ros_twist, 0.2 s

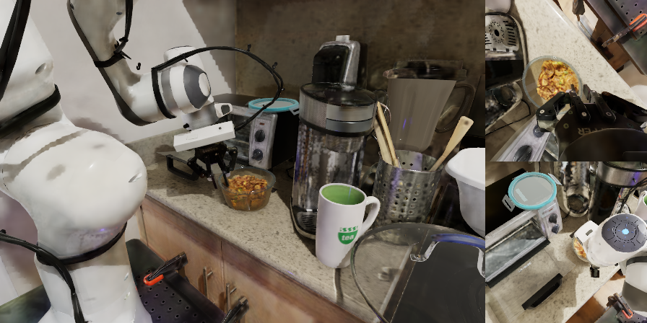R 374 115 64, 17 -15 -97, -69 69 -23, 27. Camera -73 -379 410, 68 62 -39, 67 -74 -1

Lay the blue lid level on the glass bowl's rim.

twist: {linear: {x: -0.017, y: 0.020, z: 0.121}, angular: {x: -0.03, y: -0.02, z: -0.01}}
gripper: {position: 0.030}
